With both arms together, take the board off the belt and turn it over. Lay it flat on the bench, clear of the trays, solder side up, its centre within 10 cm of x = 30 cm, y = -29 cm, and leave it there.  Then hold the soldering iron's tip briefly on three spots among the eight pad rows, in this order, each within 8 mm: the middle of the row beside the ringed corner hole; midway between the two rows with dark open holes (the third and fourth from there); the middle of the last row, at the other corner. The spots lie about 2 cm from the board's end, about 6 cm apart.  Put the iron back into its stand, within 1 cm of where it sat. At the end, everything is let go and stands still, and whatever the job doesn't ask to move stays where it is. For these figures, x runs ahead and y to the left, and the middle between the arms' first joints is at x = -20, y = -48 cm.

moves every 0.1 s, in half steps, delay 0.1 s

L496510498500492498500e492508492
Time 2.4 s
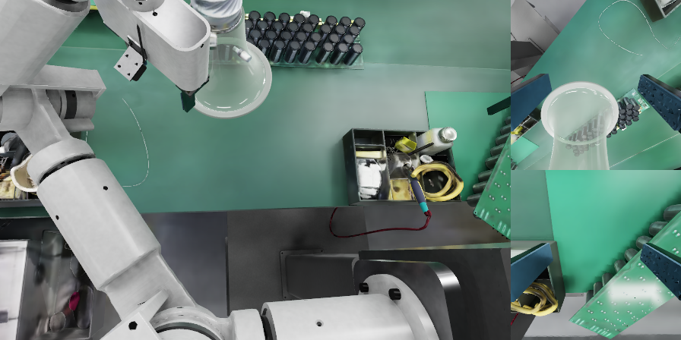C573 R698667339500600501600500505094e730627295 L486620311500600500422500562094e446586284

R496502496 L485536487496476494500e476532473
R496502496 L467562476493454488500e455552445
L452580465491438485500e441564418
L441586454491428489500e438560398
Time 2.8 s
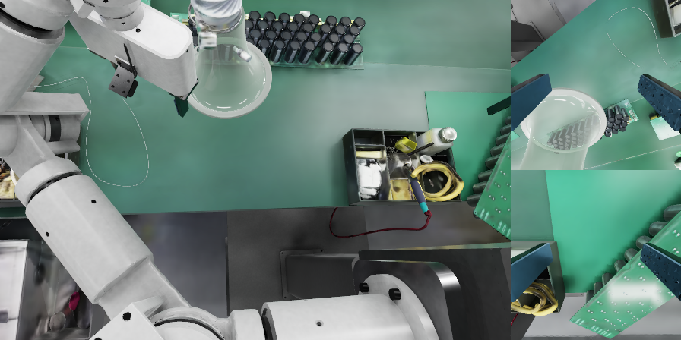C573 R698667339500600501600500505094e730627295 L481629309507600499408506539094e439592276

L437582446490426493500e442548390
L439568446492436498500e452532395
L449550453492450500500e465516414
L468530468494470500500e481506447
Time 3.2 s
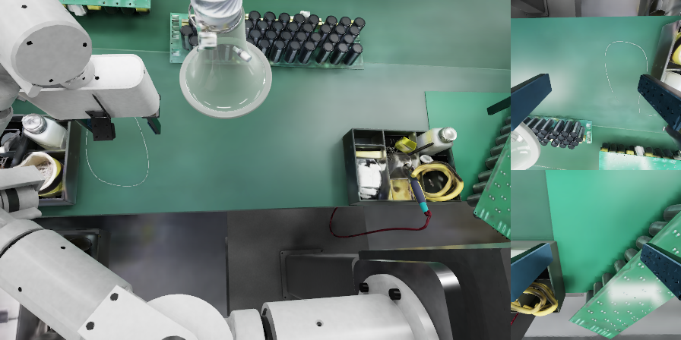C573 R698667339500600501600500505094e730627295 L467644299511599500402511487094e428601255

L491512485498490500500e493504480
L500504494
L504504496
L504504496
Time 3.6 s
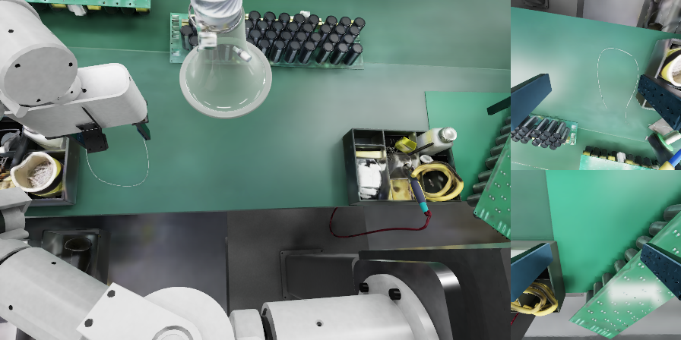C573 R698667339500600501600500505094e730627295 L464646296511599500403511477094e425602249

L504502496
L504502496
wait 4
L500500502e502500502
L502502506500496500500e502500504
L505504514502490498500e502502502
L507506522502484496500e502504502
L508508529504480496500e502504502
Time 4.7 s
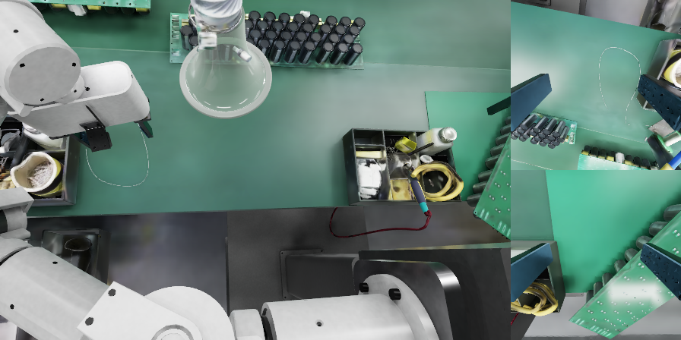C573 R698667339500600501600500505094e730627295 L465647298512599501405512473094e426602249

L508508535504476494500e502504502
L510510541504472492500e504506504
L509512549506468492500e504506504
L509512555506466492500e504506504
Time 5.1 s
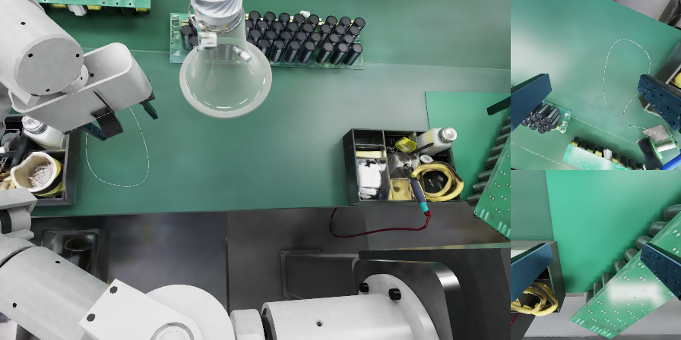C573 R698667339500600501600500505094e730627295 L467649306516598508413518455094e426603250

L507514558509462490500e504508504
L504514564509458490500e504510502
L502516568507456488500e506508506
L500516574509454486500e506510506
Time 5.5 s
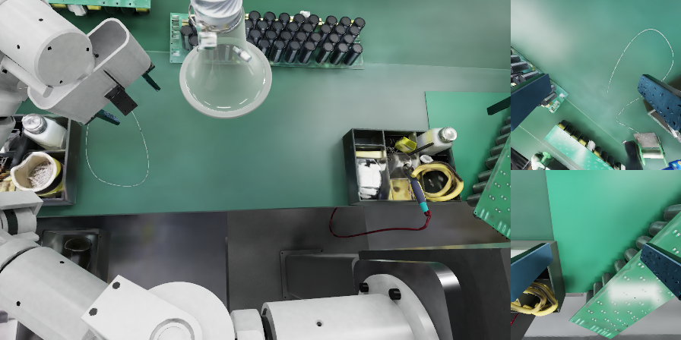C573 R698667339500600501600500505094e730627295 L469652320520596519433527431094e427605250

L495516576511452487500e506512504
L493516578511452485500e508512504
L489516581511450485500e508512506
L483516581511450483500e508512508
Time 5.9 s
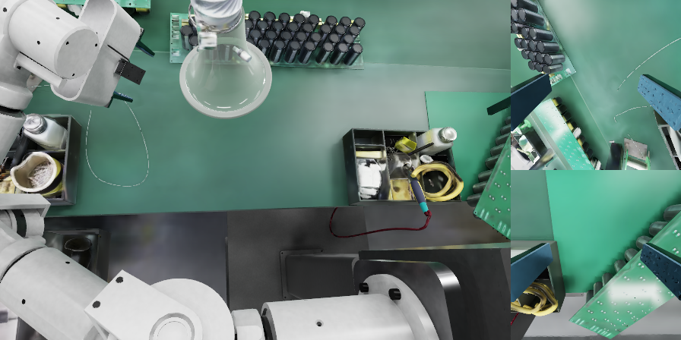C573 R698667339500600501600500505094e730627295 L468655337520592535467540415094e429607251

L481514581511450481500e508514506
L477514581513450481500e510514507
L475514581515452481500e508514504
L473514577515452479500e510514505
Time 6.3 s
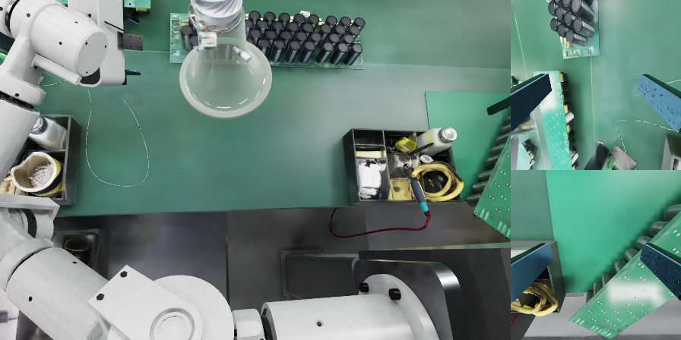C573 R698667339500600501600500505094e730627295 L463658355517584551508550414094e430610253

L472510574515454477500e510516505
L470510570515458477500e510516505
L472510566518460475500e510516505
L474508563518462475500e510516503
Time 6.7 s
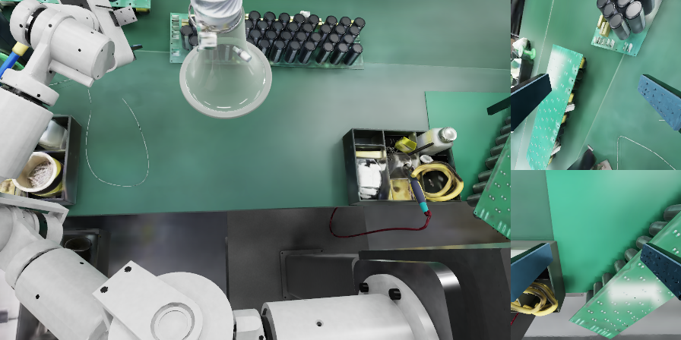C573 R698667339500600501600500505094e730627295 L457660372511574566546555430094e432614254

L476508559518464475500e510516505
L481506553520468473500e510518503
L485506547520472473500e510518501
L489508543518476473500e512516503
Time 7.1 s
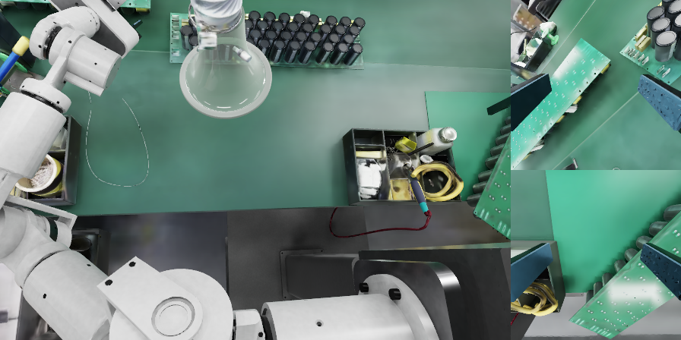C573 R698667339500600501600500505094e730627295 L452660384506562579574550455094e434617254

L496508538518480471500e512516503
L502506532518482471500e512518501
L508508527516486473500e512518501
L515510521514490471500e512516501
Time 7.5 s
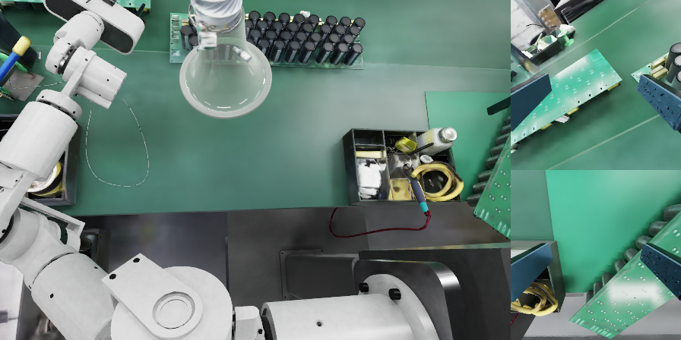C573 R698667339500600501600500505094e730627295 L451661392506549587590536474094e437621254

L521512517512494471500e510516501
L527512512512496471500e512516501
L532514506510498471500e510516499
L536518500506502474500e510514499
